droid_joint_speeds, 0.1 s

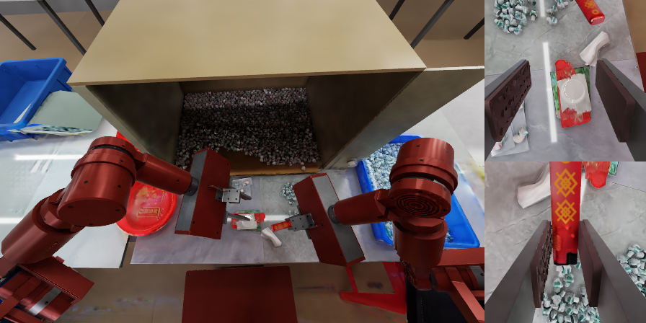R joints 157 -82 -115 -86 57 129 -52, 430 -179 95, 4 26 -97, 98 20 9, 17. L joints -147 -105 143 -76 -60 87 27, 466 -53 148, -9 -57 -82, -99 14 0, 46. Torso joints 584. Base. Camera 374 -52 589, 45 0 -89, -5 -100 -2

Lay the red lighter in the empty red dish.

[-0.03, -0.55, 0.27, 0.43, -0.63, -0.22, 0.69, 0.99, 0.00, 0.00, 0.00, 0.00, 0.00, 0.00, 0.00, 0.51, 0.000, 0.000, 0.000, 0.01]
